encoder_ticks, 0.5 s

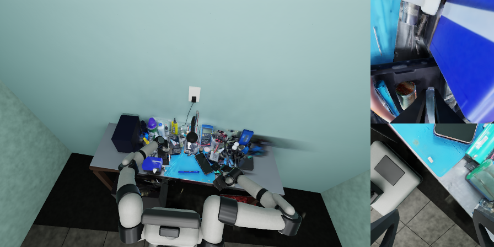R joints -45 88 -63 -132 55 48 -9, 318 -256 119, 18 18 -97, 70 -72 0, 84. L joints -52 19 -59 -59 -60 -40 -70, 519 153 34, 9 30 -95, -25 93 27, 9. Camera -100 -36 1203, 63 2 -78, 7 -100 3
1537,3047,1326,552,2674,2594,1944,84,1451,2262,1377,1382,1361,1589,1249,9

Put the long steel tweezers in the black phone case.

1537,3047,1326,552,2674,2594,1944,84,1451,2262,1378,1382,1361,1589,1249,24
